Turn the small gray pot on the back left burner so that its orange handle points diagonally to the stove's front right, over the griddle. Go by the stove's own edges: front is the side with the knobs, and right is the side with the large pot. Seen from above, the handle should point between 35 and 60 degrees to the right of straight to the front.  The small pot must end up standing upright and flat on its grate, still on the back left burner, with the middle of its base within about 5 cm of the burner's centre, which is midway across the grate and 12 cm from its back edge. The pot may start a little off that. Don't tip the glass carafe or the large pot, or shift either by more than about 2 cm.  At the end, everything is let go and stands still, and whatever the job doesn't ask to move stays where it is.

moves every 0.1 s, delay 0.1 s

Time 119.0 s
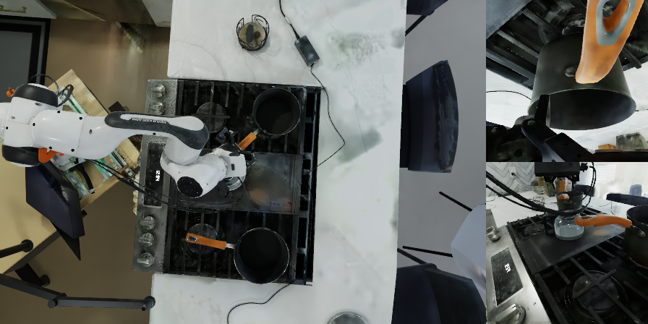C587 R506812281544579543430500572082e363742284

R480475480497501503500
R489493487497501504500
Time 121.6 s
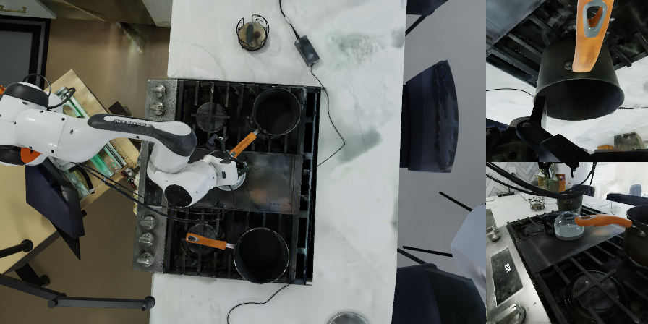C587 R500803275542582540431499572085e359740285

done
